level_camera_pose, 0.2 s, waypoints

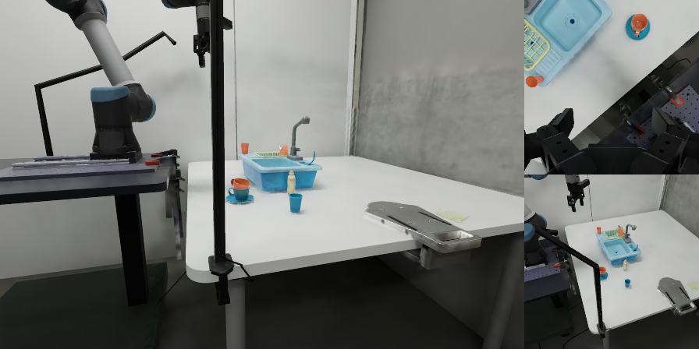R -196 -177 1009, 3 100 1, -44 2 -90, 85. Camera 290, 0 23 97, 100 -1 0
R451456502503600501456502410085

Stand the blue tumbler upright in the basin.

R474465492502600501450502413085
